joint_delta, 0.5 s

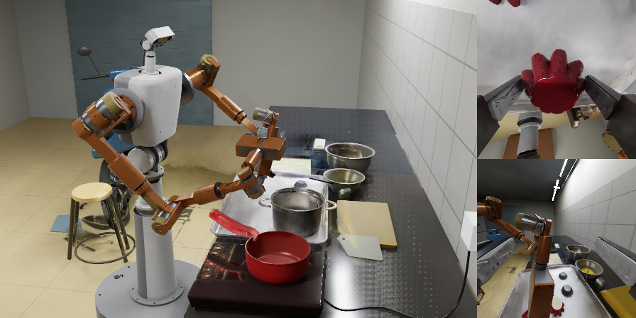R joints 138 -104 -61 -83 84 94 -63, 479 -66 335, 1 98 18, 100 -1 1, 83. L joints 23 94 -43 -83 -63 100 -99, 410 23 76, -16 -26 -95, 33 -92 19, 63. Camera 940 -1679 848, -32 88 -34, 94 34 0

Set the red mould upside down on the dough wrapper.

R500500500500500500500501 L458484590510550557384497
